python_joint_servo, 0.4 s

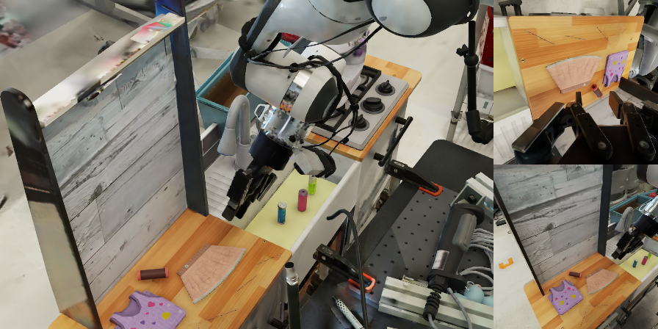R joints 22 49 -21 -114 92 128 -77, 558 115 114, 14 63 -77, -12 78 61, 45. Camera -5 795 1050, 45 -58 -68, -79 -62 0
arm.servo_j([0.376, 0.859, -0.373, -1.986, 1.598, 2.228, -1.347])
arm.gripper.move(0.045)

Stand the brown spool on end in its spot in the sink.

arm.servo_j([0.523, 0.832, -0.312, -2.022, 2.168, 2.412, -2.251])
